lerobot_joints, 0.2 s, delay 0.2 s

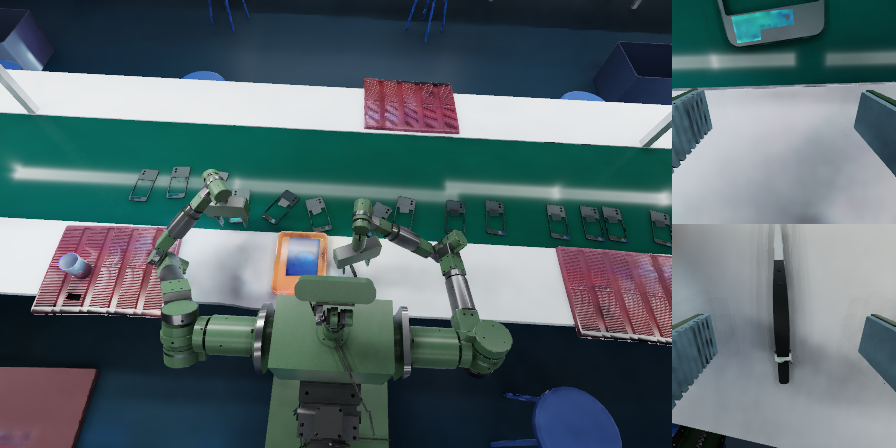R joints 164 -91 -146 -95 74 124 64, 330 -67 43, 0 0 -100, 38 -92 0, 86. L joints -133 -61 125 -113 -58 124 -52, 469 394 61, 0 -3 -100, -3 -100 3, 86. Camera -193 2 1247, 50 1 -87, 5 -100 2
{"right_j1.pos": 163.8, "right_j2.pos": -91.0, "right_j3.pos": -146.0, "right_j4.pos": -95.5, "right_j5.pos": 74.4, "right_j6.pos": 124.4, "right_j7.pos": 64.1, "right_grip.pos": 100, "left_j1.pos": -132.7, "left_j2.pos": -60.6, "left_j3.pos": 124.9, "left_j4.pos": -113.2, "left_j5.pos": -57.8, "left_j6.pos": 123.9, "left_j7.pos": -51.6, "left_grip.pos": 100}

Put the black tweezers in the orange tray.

{"right_j1.pos": 163.0, "right_j2.pos": -90.9, "right_j3.pos": -147.2, "right_j4.pos": -95.7, "right_j5.pos": 73.7, "right_j6.pos": 123.4, "right_j7.pos": 62.7, "right_grip.pos": 56, "left_j1.pos": -132.7, "left_j2.pos": -60.6, "left_j3.pos": 124.9, "left_j4.pos": -113.2, "left_j5.pos": -57.8, "left_j6.pos": 123.9, "left_j7.pos": -51.6, "left_grip.pos": 100}
